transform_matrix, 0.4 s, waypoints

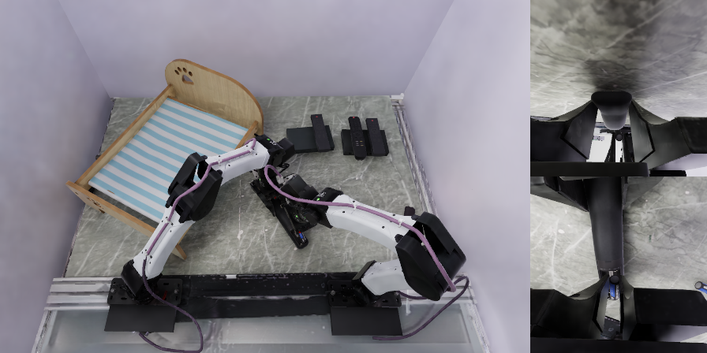R 188 -124 54, 33 18 -93, 47 -88 -1, 14. L 262 -68 16, -20 -13 -97, 53 -85 1, 41. Camera -168 -15 958, 50 -1 -86, 1 -100 2
right matrix: 0.818 0.471 0.329 0.188 0.434 -0.882 0.184 -0.124 0.377 -0.008 -0.926 0.054; gripper: 0.014
left matrix: 0.825 0.528 -0.200 0.262 0.511 -0.849 -0.133 -0.068 -0.240 0.008 -0.971 0.016; gripper: 0.041

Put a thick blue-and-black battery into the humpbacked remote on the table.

right matrix: 0.824 0.473 0.311 0.178 0.440 -0.881 0.173 -0.131 0.356 -0.006 -0.935 0.042; gripper: 0.026
left matrix: 0.825 0.529 -0.199 0.262 0.512 -0.849 -0.133 -0.068 -0.239 0.008 -0.971 0.016; gripper: 0.000
